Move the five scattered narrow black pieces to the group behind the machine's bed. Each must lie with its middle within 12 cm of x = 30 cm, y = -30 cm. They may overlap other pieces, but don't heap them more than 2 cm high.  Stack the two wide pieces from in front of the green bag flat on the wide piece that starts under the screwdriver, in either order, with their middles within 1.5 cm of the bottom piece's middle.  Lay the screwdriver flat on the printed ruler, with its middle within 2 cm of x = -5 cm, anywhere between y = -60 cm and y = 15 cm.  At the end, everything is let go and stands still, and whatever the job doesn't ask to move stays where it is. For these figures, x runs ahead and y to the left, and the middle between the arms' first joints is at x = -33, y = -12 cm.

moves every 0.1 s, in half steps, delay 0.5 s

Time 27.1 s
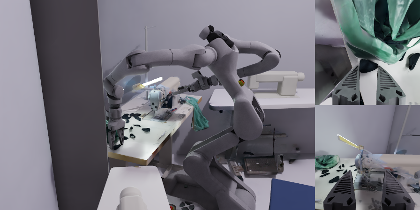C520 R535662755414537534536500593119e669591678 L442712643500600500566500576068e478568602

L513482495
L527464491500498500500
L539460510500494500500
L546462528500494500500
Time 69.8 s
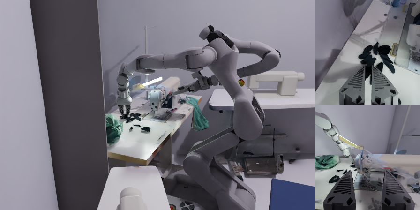C520 R535662755414537534536500593119e669591678 L445706746499593536600501500022e487582657

hold
hold
hold
hold
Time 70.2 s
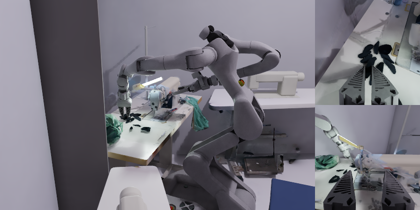C520 R535662755414537534536500593119e669591678 L445708746499593536600501501022e487583657

L502500499499500498514
L502498499499500498512
L501488497500500500507
L502478495
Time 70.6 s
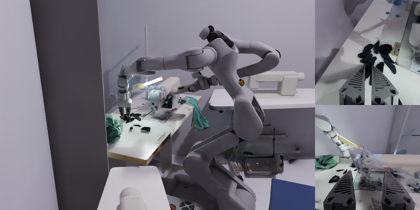C520 R535662755414537534536500593119e669591678 L445708746498593536600501502022e487584657

L506472472496500500500
L511474452494500500500
L514482436491498499500
L518492428489498500500
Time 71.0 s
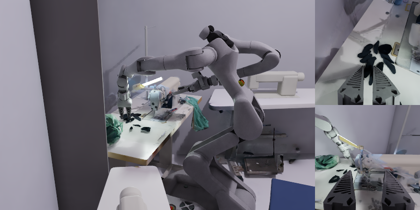C520 R535662755414537534536500593119e669591678 L446708746499593536600500501032e487583656

L519496425489498500500
L514496444491500499500
L511500443489500500500
L517504437485500500500e493494479
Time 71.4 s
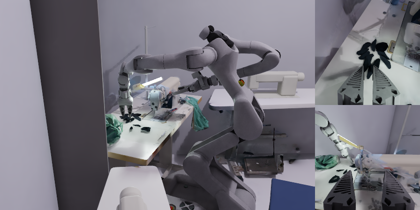C520 R535662755414537534536500593119e669591678 L449704738500595533600500501033e483579649

L519506431482498499500
L515504446485498500500
L514504455485500500500
L511502463482500499500
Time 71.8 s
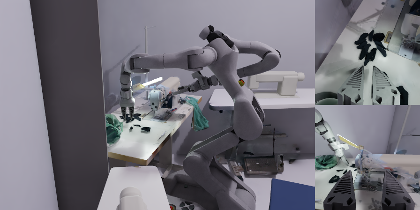C520 R535662755414537534536500593119e669591678 L452704727499596526600500501033e479576641

L511500469482500499500e514478540
L508498477487500499500e516476539
L503494486490500502500
L501494493492500501500
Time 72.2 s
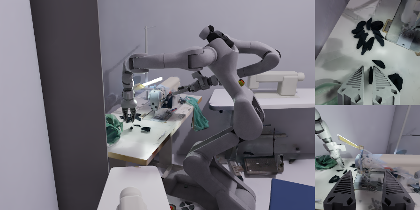C520 R535662755414537534536500593119e669591678 L455705715499599515600500502033e479575640

L501498491
L501498491
L499500487496500500500e509480516
L500500485e511476521
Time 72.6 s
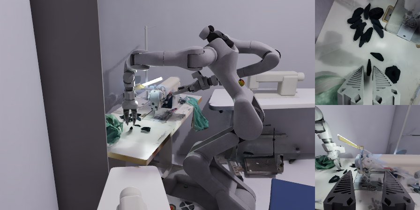C520 R535662755414537534536500593119e669591678 L458706710500600506600500501033e481573645

L496490500498500501500
L496492502
hold
hold
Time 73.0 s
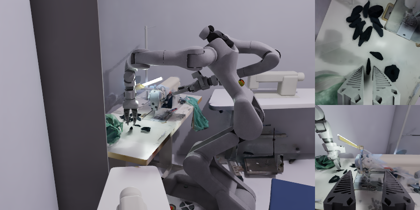C520 R535662755414537534536500593119e669591678 L459707706501600501600499502033e482571648

hold
hold
hold
hold
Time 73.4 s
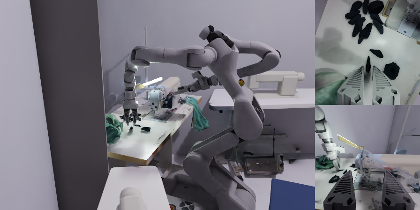C520 R535662755414537534536500593119e669591678 L458706707500600501600500501033e483569650

L499510503
L500518504
L501522508
L499520509e511506521
L499516507e511502521
L497506514
L498508512
L500510506
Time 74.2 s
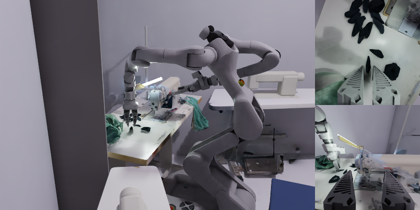C520 R535662755414537534536500593119e669591678 L459708707501600500600499502033e484570652

L500512506
L498510505
L499506503
Le506498508
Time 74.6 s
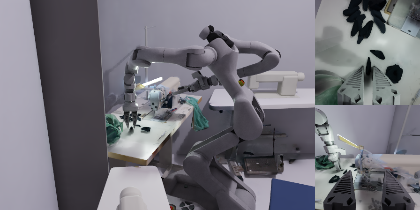C520 R535662755414537534536500593119e669591678 L458710708501600500600499502033e485571654

Le506496508
L497496508
L498498505
hold
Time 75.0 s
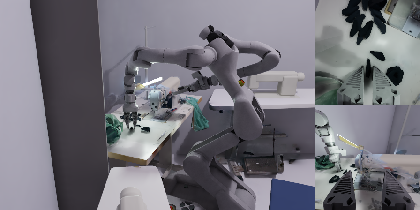C520 R535662755414537534536500593119e669591678 L458712708501600500600499502033e486572655

hold
hold
hold
hold
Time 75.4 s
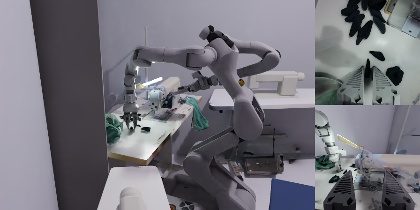C520 R535662755414537534536500593119e669591678 L459712709501600500600499502033e486572656

hold
L501500502498500501495
L501502502498500501495
L502502499500500500495
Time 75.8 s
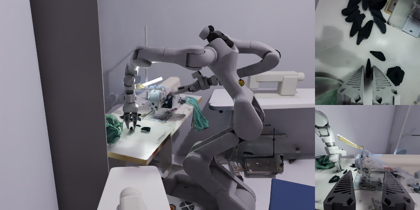C520 R535662755414537534536500593119e669591678 L458712708500600500600500502033e486572656

L500502496500500500495
L502500499500500500495
L501500502500500500495
L501500502500500500495
L500500500500500500495
L500500500500500500495
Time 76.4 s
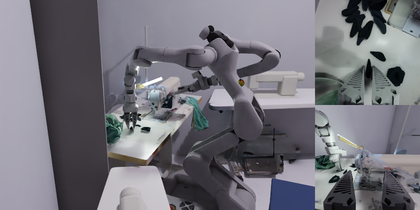C520 R535662755414537534536500593119e669591678 L458712708500600500600500501024e487572657

L500500500500500500495
L500500500500500500495
L500500500500500500509
L500478506
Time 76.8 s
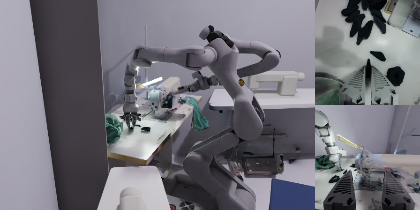C520 R535662755414537534536500593119e669591678 L458712709500600500600500501019e487572657

L501454513504500500500
L504452535509500501500
L499462550510500502500
L505478565512500502500
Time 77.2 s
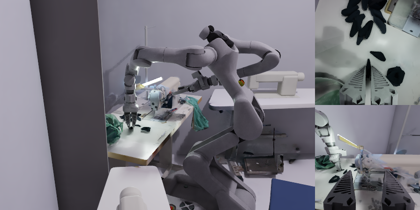C520 R535662755414537534536500593119e669591678 L458712709500600500600500501017e487571656

L505488574515500500500
L506496578515500500500
L507500553511500500500
L508502555515500500500
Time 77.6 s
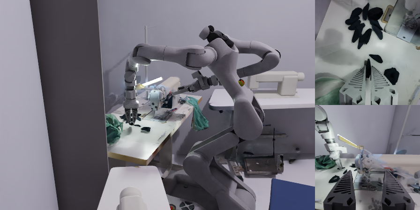C520 R535662755414537534536500593119e669591678 L459705715500600505600500501017e487568656

L506504560522500502500
L509504557522500500500
L507504543517500499500
L505508537517500499500
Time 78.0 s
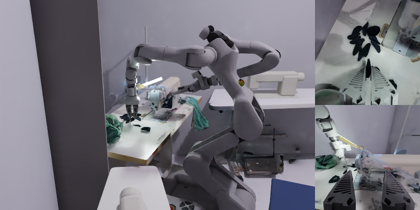C520 R535662755414537534536500593119e669591678 L460703728500599514600500502017e487569657

L506510530519500499500
L504510524517500499500e478526462
L501508519513500501500e482524466
L502512510511500500500
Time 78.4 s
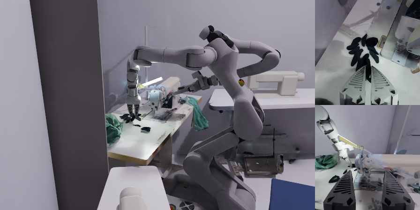C520 R535662755414537534536500593119e669591678 L461703739499596527600501502017e485571654

L500508506507500501500
L498506505
L500508504
L498510505
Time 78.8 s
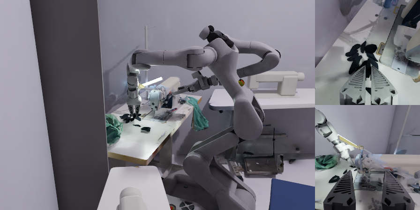C520 R535662755414537534536500593119e669591678 L462704744499593537600500502017e483574650

L496510506
L497510503
L501506502
hold
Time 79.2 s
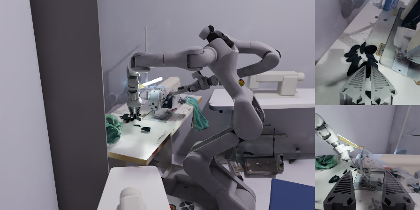C520 R535662755414537534536500593119e669591678 L463706745499591540600500502017e481577647

hold
hold
L498500501500502500524
L498500501500502500524
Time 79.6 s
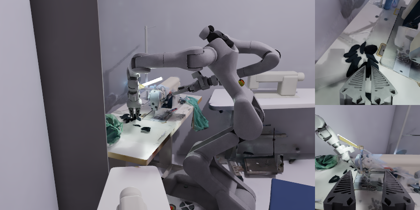C520 R535662755414537534536500593119e669591678 L462708746499591540600500503017e482578648

L499486498500498500514
L500474496497496499500
L504474483495490498500
L506480474495486498500
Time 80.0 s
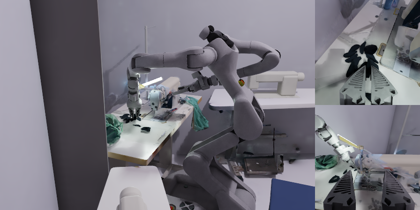C520 R535662755414537534536500593119e669591678 L462708746499591540600500502027e482578648

L513490453489476494500
L516496439485468491500
L517502441484466492500
L516508446484464492500
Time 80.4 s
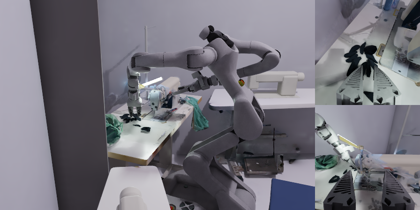C520 R535662755414537534536500593119e669591678 L463705745498592539600500505040e481576646

L513508458484466492500e498524494
L510508461484466492500e500524500
L513512464484464492500
L510508472485464491500
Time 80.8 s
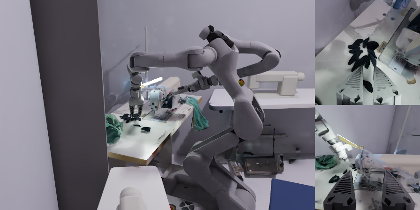C520 R535662755414537534536500593119e669591678 L465703735495595531596496526040e480576643

L503504481486464493500
L503504481486466493500
L505504485487468495500e515484535
L503504486489470494500e515478535
